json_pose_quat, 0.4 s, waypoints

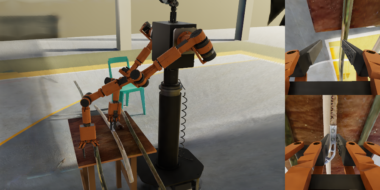R 404 -67 69, 14 1 -99, 99 4 14, 17. L 617 243 81, 0 1 -100, -100 9 0, 51. Base. Camera 771 1537 911, -32 -88 -34, -94 35 0
{"right": {"position": [0.404, -0.067, 0.069], "rotation": [0.047, 0.693, 0.718, 0.050], "gripper": 0.017}, "left": {"position": [0.617, 0.243, 0.081], "rotation": [0.003, -0.673, 0.739, 0.004], "gripper": 0.051}, "base": [0.000, 0.000, 0.000]}

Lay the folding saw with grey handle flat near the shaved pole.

{"right": {"position": [0.362, -0.035, 0.066], "rotation": [0.048, 0.689, 0.722, 0.051], "gripper": 0.000}, "left": {"gripper": 0.053}}
